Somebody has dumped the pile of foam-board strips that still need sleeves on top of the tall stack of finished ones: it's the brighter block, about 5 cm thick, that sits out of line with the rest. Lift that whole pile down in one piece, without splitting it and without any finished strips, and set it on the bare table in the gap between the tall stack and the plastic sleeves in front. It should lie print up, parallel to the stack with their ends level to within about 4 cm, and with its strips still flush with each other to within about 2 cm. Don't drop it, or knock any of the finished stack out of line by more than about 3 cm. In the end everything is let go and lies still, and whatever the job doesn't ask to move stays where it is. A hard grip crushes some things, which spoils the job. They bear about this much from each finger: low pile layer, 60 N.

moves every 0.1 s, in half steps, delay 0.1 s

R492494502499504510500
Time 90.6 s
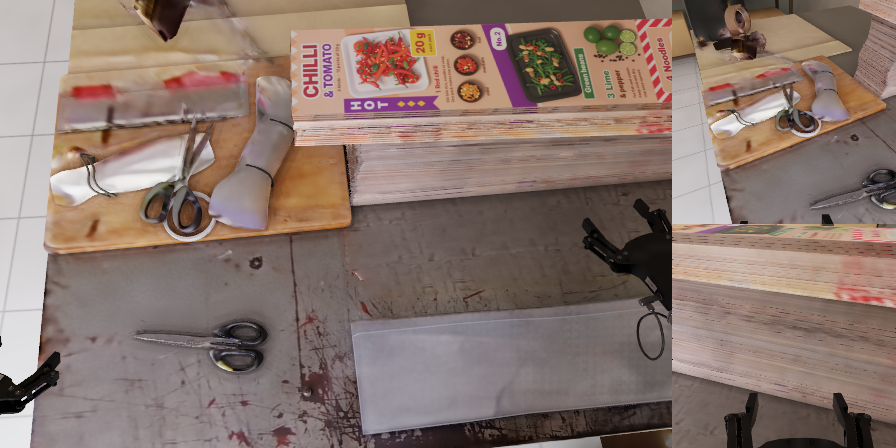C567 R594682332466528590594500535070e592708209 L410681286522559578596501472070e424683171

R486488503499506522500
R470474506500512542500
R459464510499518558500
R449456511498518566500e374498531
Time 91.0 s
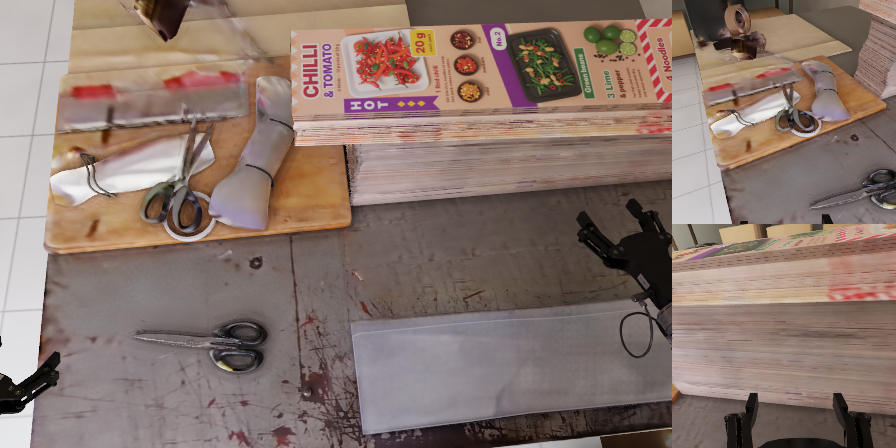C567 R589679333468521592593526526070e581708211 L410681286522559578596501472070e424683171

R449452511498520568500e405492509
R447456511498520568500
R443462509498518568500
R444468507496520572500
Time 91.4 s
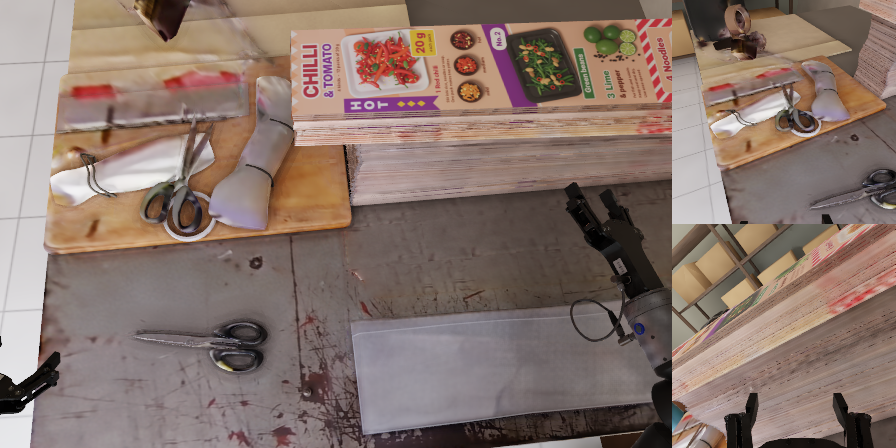C567 R581669336475507597573567514070e567708211 L410681286522559578596501472070e424683171

R442470507494520574500
R438472506492516572500
R438466506494516568500e506500496
R446466507497514560500e508502506
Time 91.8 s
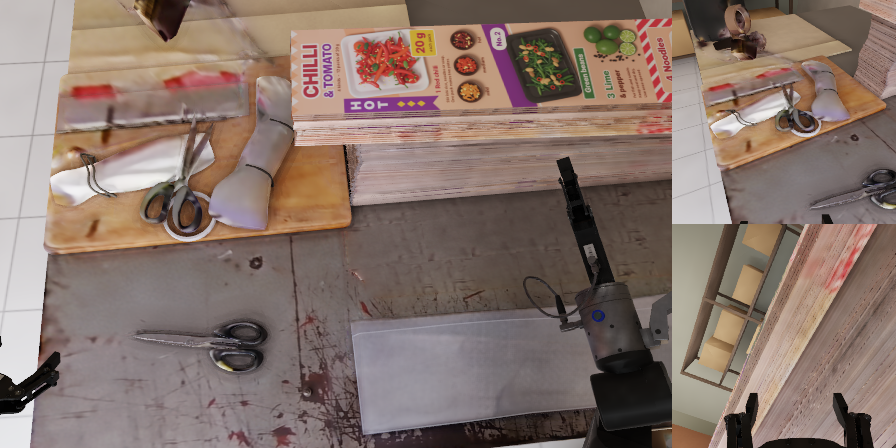C567 R571663338490501600529596501070e567708207 L410681286522559578596501472070e424683171

R446468505499512552500
R464476504500508534500
R472484502501502520500e513502517
R490492503499502510500e519504511
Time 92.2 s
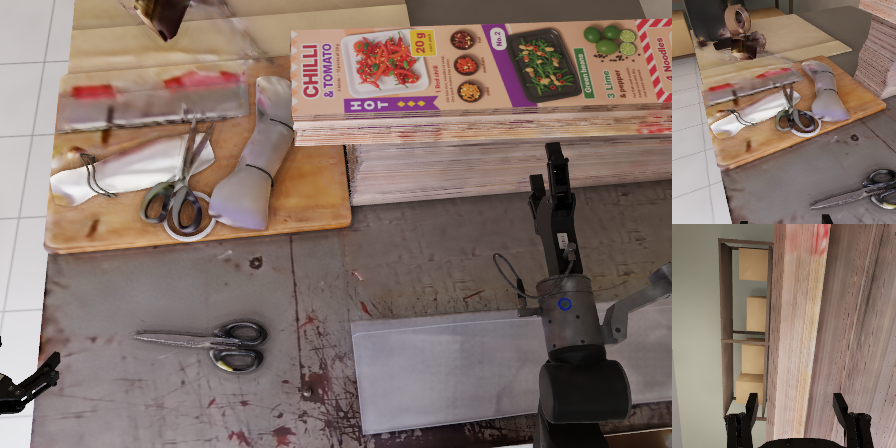C567 R565658338497500600501600500070e566708208 L410681286522559578596501472070e424683171

R492496502
hold
hold
hold
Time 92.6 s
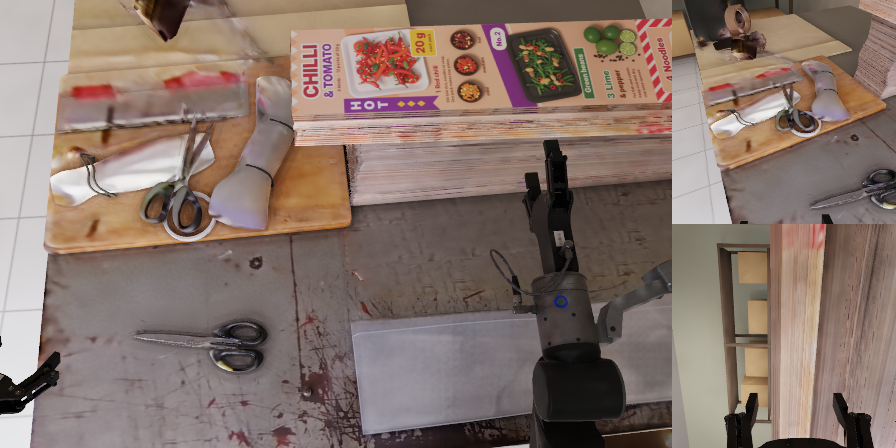C567 R564658338497501600501600500070e568708210 L410681286522559578596501472070e424683171

hold
R501500524
R501500548502500502500
R505498558e533500560
R505496558502502502500e544500563
R501494548
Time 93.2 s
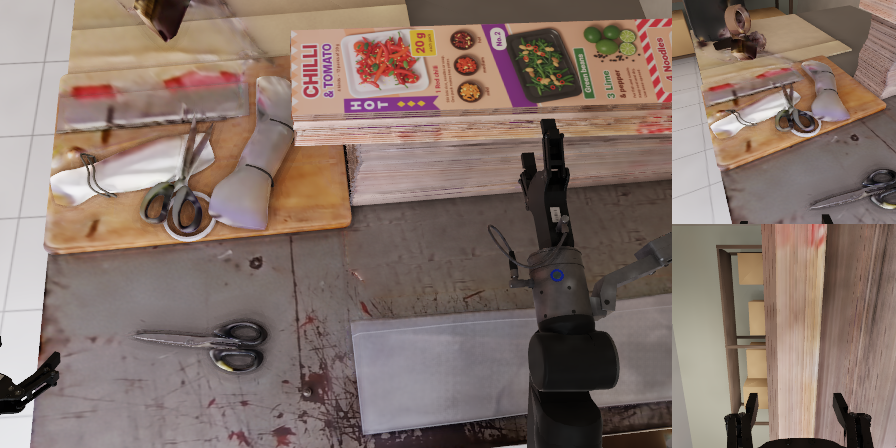C567 R564658349498500600499600500070e571708218 L410681286522559578596501472070e424683171

R496494536
R499496520e541498526
R501498510e555498521
R500498506500500496462
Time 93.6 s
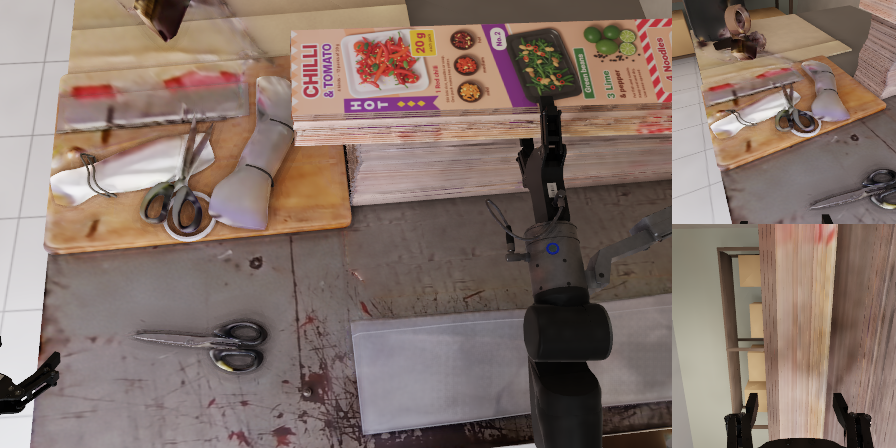C567 R564658353498499600499600501070e577707225 L410681286522559578596501472070e424683171

R498500504500500498462
R498500502500500500474e528498508
R498500500500500500483e528498506
R498500500500498498483
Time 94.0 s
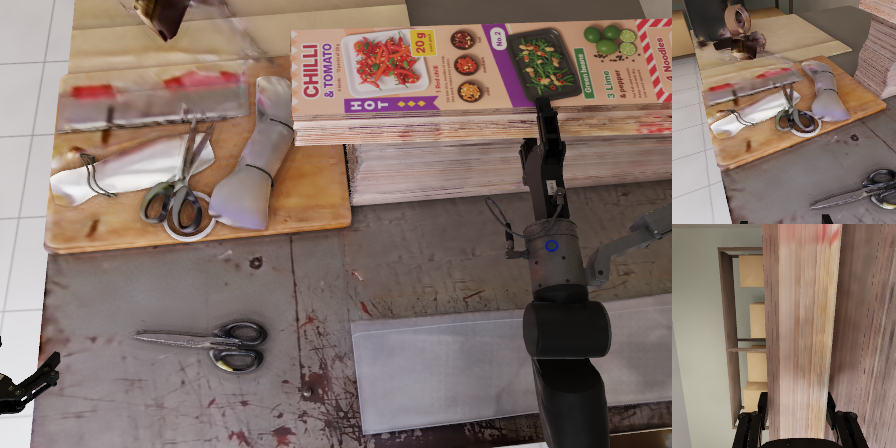C567 R564657354498499600499600501050e582707226 L410681286522559578596501472070e424683171

R498500500500498500483
hold
hold
hold
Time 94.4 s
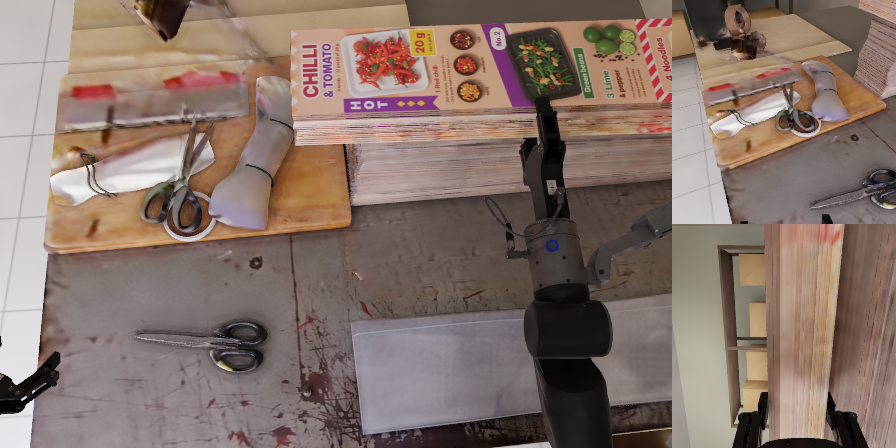C567 R564657354498499600500600501050e583707227 L410681286522559578596501472070e424683171

hold
hold
R500484498504500500490
R500468496508500500490
R500458496510500501490
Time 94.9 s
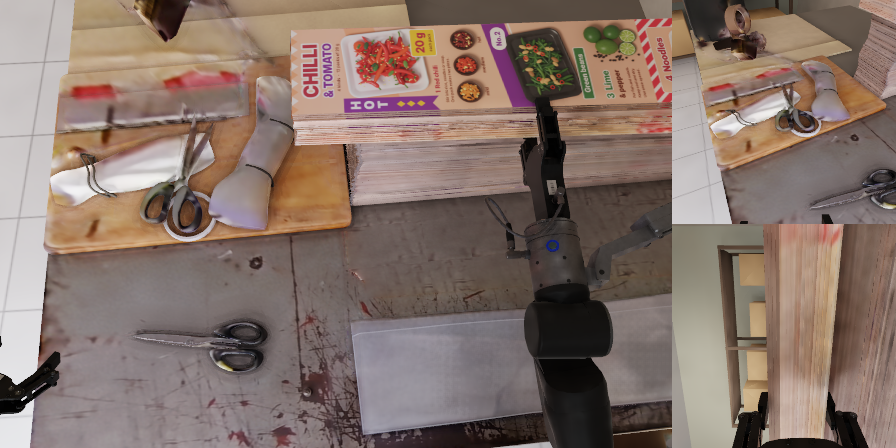C567 R564657354497499600499600501050e584707227 L410681286522559578596501472070e424683171

R502450494512502501490e529492520
R504458496510502501490e529494518
R502470496508500496490
R502478496506500498490
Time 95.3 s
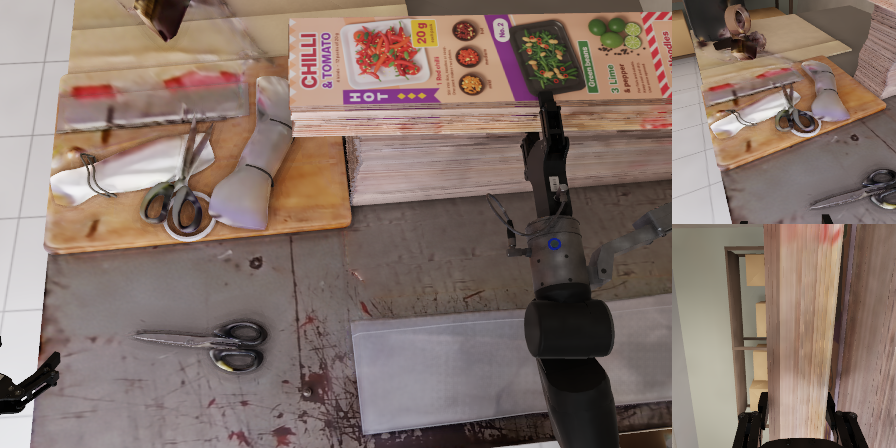C567 R564654354497497600499600503050e587706229 L410681286522559578596501472070e424683171

R504478496506500500490
R504478498
R504478498506502498490
R506482498
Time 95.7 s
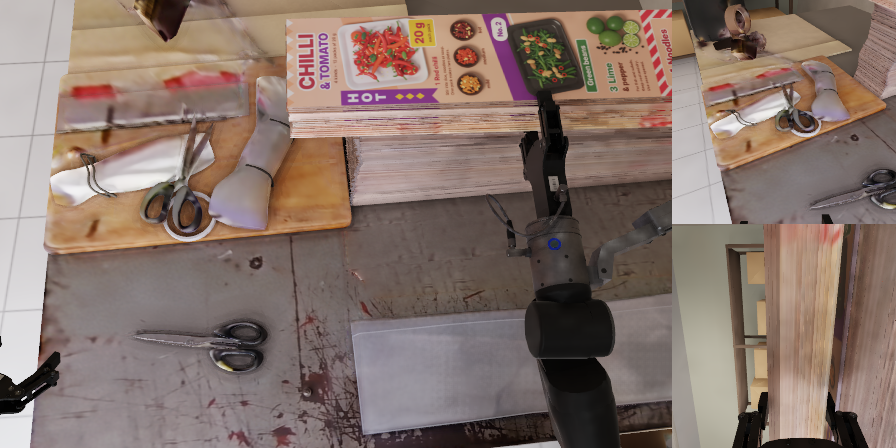C567 R563653354497496600499600504050e587706229 L410681286522559578596501472070e424683171

R502490498
R502496500
R502498500
hold
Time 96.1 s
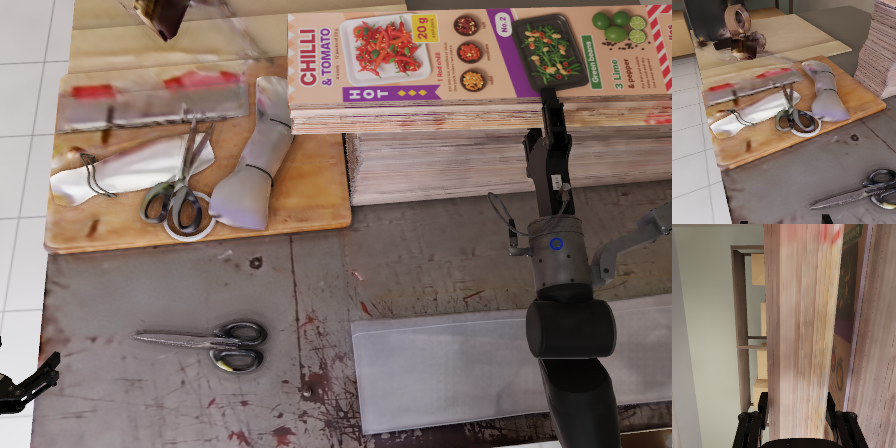C567 R564651353498494600499600506050e587706228 L410681286522559578596501472070e424683171

hold
R513500483504500500490
R526502467508500500490
R545512443512502501490
R558520425516502501490
R569524412518502501490
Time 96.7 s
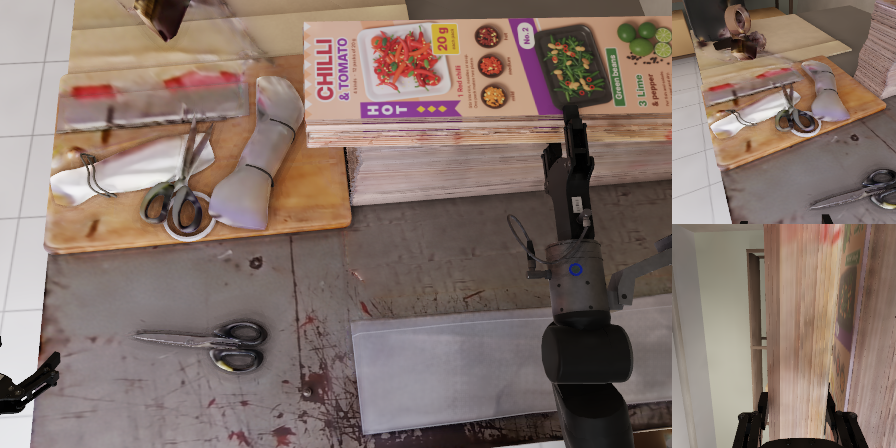C567 R572650343498482598498598518050e592707214 L410681286522559578596501472070e424683171

R574530406516504499490
R571538410512504499490
R567546416510502499490
R554560435500500498490
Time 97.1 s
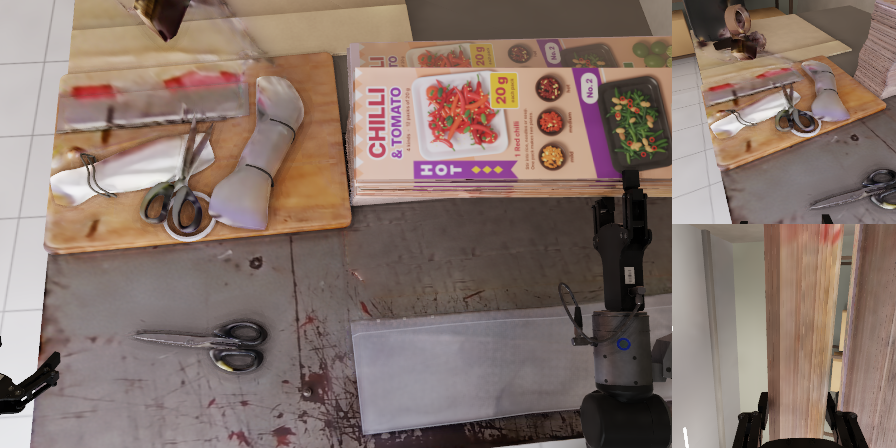C567 R586653325500468595497595532050e597703189 L410681286522559578596501472070e424683171

R543572450492500500490
R526592469482498499490
R519610481472498498490
R506630496462496498490
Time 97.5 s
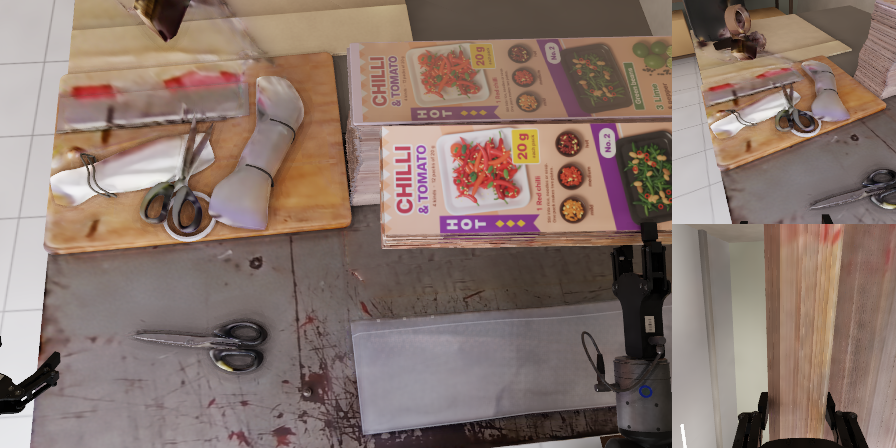C567 R592669318498478598498598522050e599696175 L410681286522559578596501472070e424683171

R500638504458496498490
R493634514462494498490e498502502
R489624517468494500490e493512516
R488606527476496501490
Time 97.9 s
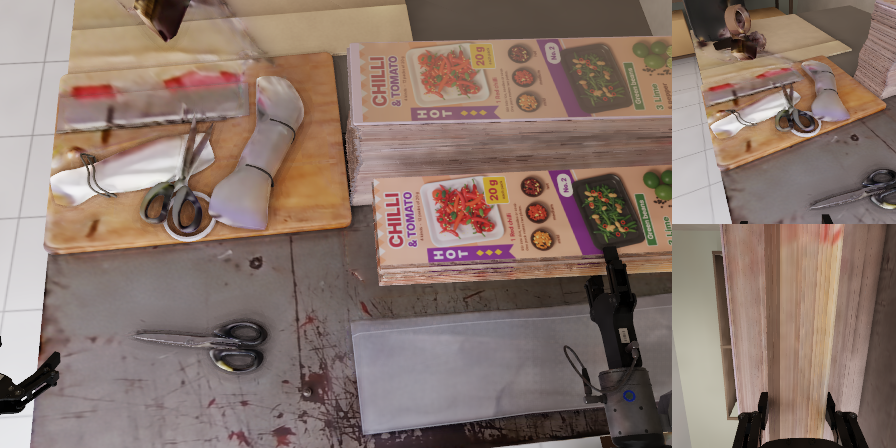C567 R591695320494504600500600496050e600695174 L410681286522559578596501472070e424683171

R488594533482496499490
R486572531486496499490
R491556523488498499490
R493534516488500499490
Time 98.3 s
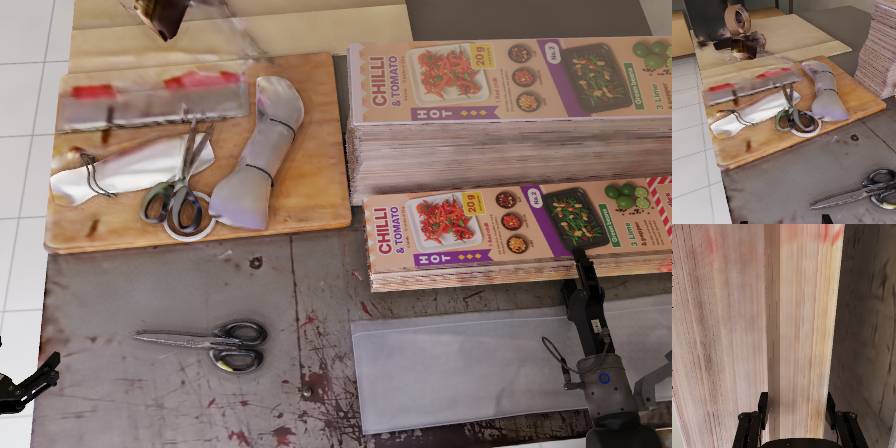C567 R589711326493515599501599485050e600698179 L410681286522559578596501472070e424683171

R496524508488500499490
R498510504494498500490
R498506500
R498506498e492502500
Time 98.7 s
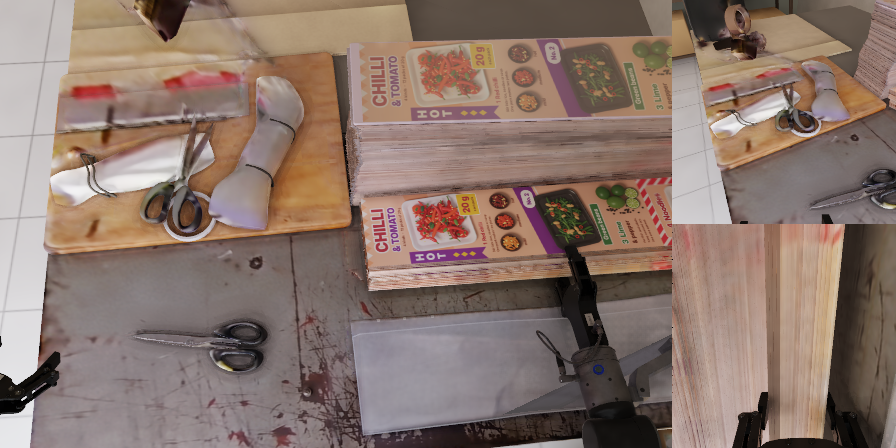C567 R589713327492519598501598481050e601699182 L410681286522559578596501472070e424683171

R500506498e490502499
R500506498
R500506498
R500506498
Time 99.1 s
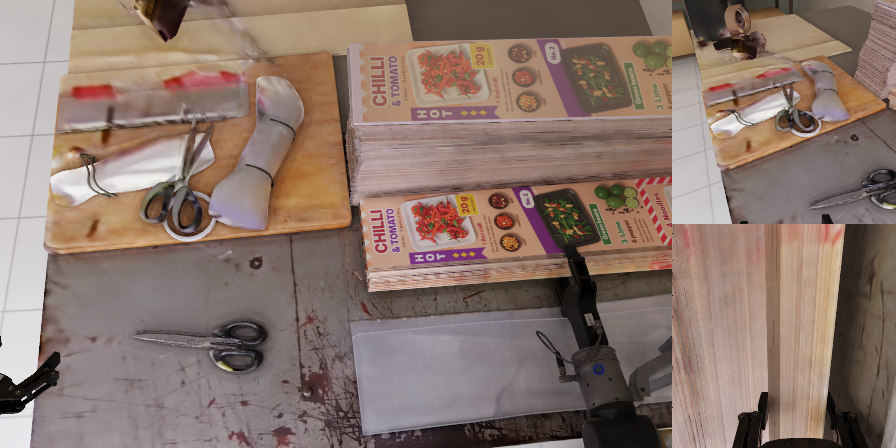C567 R588713327492520598502598481050e600700182 L410681286522559578596501472070e424683171

R500506498
R500504500498502500514
R500504502498502500509
R500504502498500502507
R500504502
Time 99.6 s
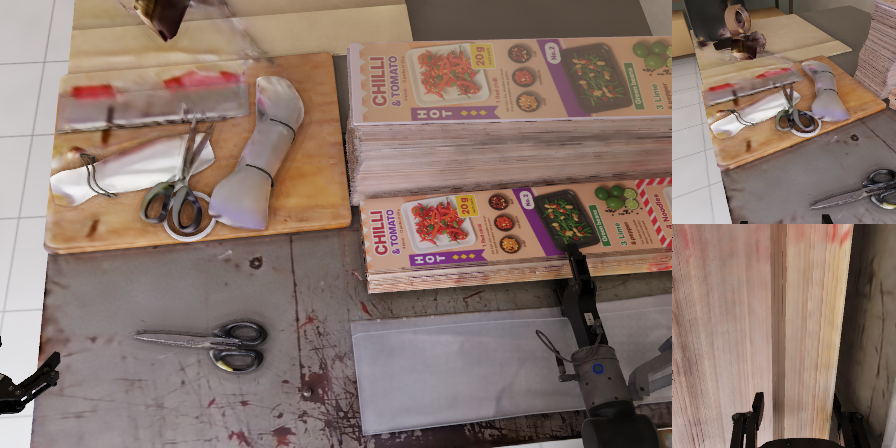C567 R589713327493520598501598480059e600700183 L410681286522559578596501472070e424683171

R500506506484500499511
R499508512468500496511
R497506512462500496507
R497508510462498496500
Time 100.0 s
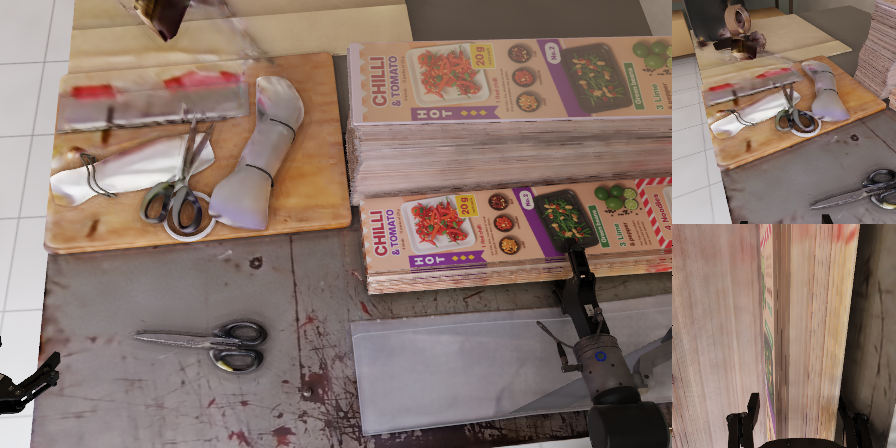C567 R588715328493538592502592462069e602701188 L410681286522559578596501472070e424683171

R500504502468498496500
R500500494474500497500
R501502488480500497500
R499500486486498497500
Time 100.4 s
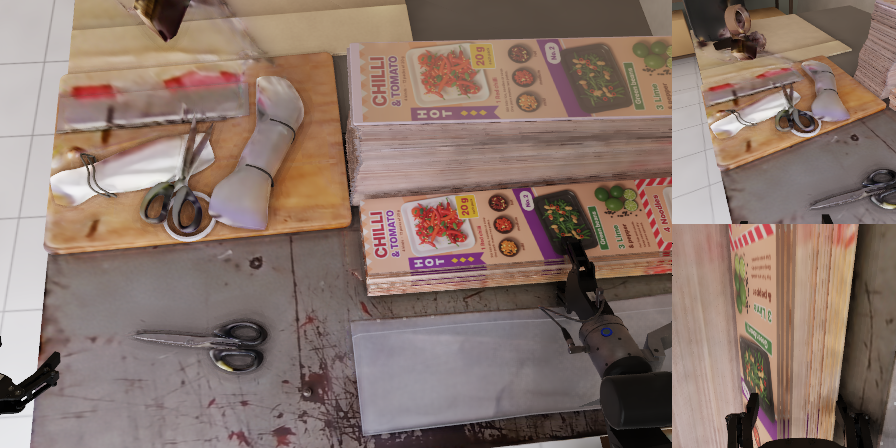C567 R589716327494555583504583445069e605703196 L410681286522559578596501472070e424683171

R501498482492500498500e498500500
R503498480e493500488
R502486472506500502500
R504472466512500503500
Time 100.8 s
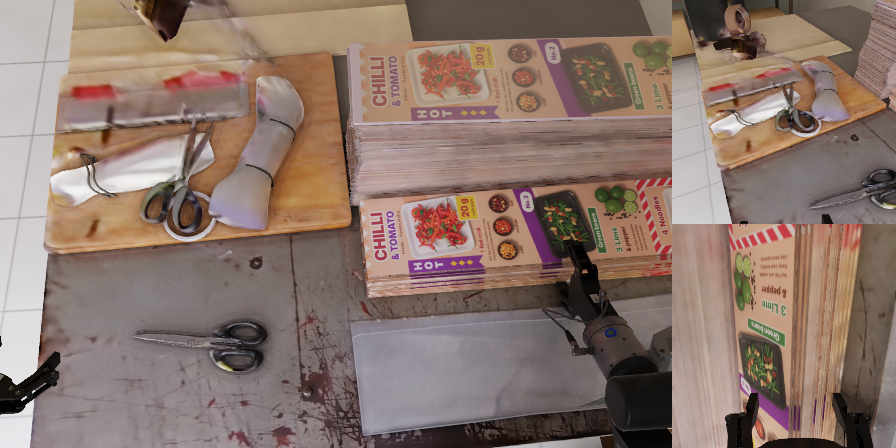C567 R589713325494557582505582444069e605702195 L410681286522559578596501472070e424683171

R504466462522500503500
R504460462530500504500
R504478464524502503500
R504490472518502503500
